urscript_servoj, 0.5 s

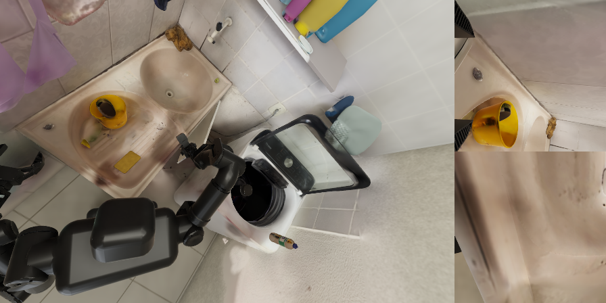R joints 42 -157 12 -126 -115 -13 -16, 427 -338 -93, 46 -2 -89, 52 -80 29, 0. L joints 24 9 48 -161 30 62 -35, 370 319 100, 92 -29 -25, -29 -96 4, 94. Camera 143 4 1044, 18 -49 -85, -11 -87 48
servoj([0.7310, -2.7486, 0.2094, -2.1989, -2.0123, -0.2292, -0.2810]) # right
rq_move(255) # right
servoj([0.4140, 0.1536, 0.8377, -2.8015, 0.5270, 1.0840, -0.6145]) # left
rq_move(0) # left

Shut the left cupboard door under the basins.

servoj([0.6564, -2.7199, 0.2754, -2.1321, -1.9923, -0.2290, -0.2520]) # right
